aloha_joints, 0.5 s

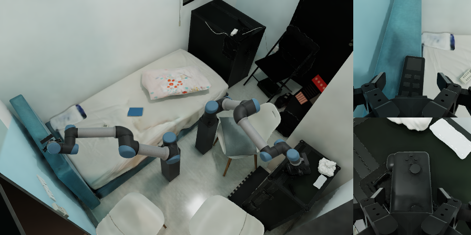R joints -12 -46 46 -104 -63 -62, -871 -312 892, -31 -40 -86, -80 60 1, 85. L joints -120 -37 23 -104 -125 48, 458 1027 991, 69 4 -73, 5 -100 -1, 85. Camera -857 917 2775, 42 -36 -83, -65 -76 1
[-2.096, -0.647, 0.404, -1.810, -2.179, 0.840, 1.00, -0.212, -0.801, 0.798, -1.811, -1.096, -1.083, 1.00]

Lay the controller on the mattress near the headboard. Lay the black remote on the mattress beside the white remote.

[-2.102, -0.663, 0.486, -1.875, -2.175, 0.835, 1.00, -0.203, -0.780, 0.808, -1.841, -1.099, -1.073, 1.00]
